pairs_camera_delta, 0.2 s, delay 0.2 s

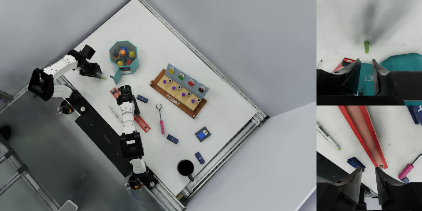R -145 58 1435, 1 21 98, 95 -31 6, 28. L -364 -187 1510, 13 25 96, 22 -95 22, 27. Camera 1487, 0 -22 -98

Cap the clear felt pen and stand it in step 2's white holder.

R: position x=-57 y=-17 z=-3 rotation rx=+0.0 ry=-2.0 rz=-9.1 grip=-1 | L: rotation rx=-0.1 ry=+0.1 rz=+0.0 grip=-1
